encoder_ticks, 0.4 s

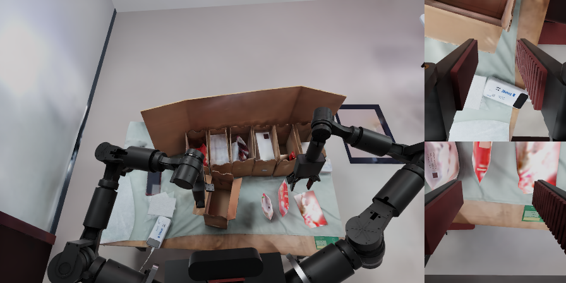R joints -17 14 43 -118 111 104 69, 313 -363 265, -11 -4 -99, 1 -100 4, 63. L joints -17 78 -27 -93 -105 104 -24, 272 65 294, -1 1 -100, -100 -3 1, 35. Camera -102 14 1300, 55 -1 -84, -6 -100 -3
1855,2210,2536,708,3310,3233,2832,63,1851,2936,1736,988,855,3227,1780,35

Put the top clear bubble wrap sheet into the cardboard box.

1857,2203,2537,709,3314,3236,2830,64,1862,2919,1733,975,860,3225,1789,36
